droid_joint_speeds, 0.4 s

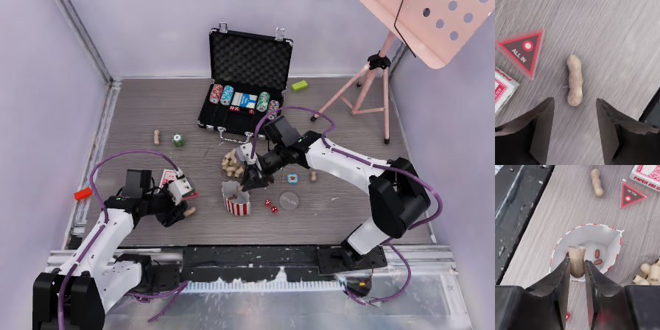R joints 34 90 61 -29 -57 -53, 210 -6 152, -24 85 -47, 97 26 -2, 16. L joints -11 59 28 -32 32 46, 191 197 64, 27 -60 -75, -91 -42 1, 44. Camera -154 18 955, 47 -4 -88, -10 -99 0

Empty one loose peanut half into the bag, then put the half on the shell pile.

[0.01, 0.00, -0.01, 0.02, 0.01, 0.02, 0.85, 0.00, 0.00, 0.00, 0.00, 0.00, 0.00, 0.50]
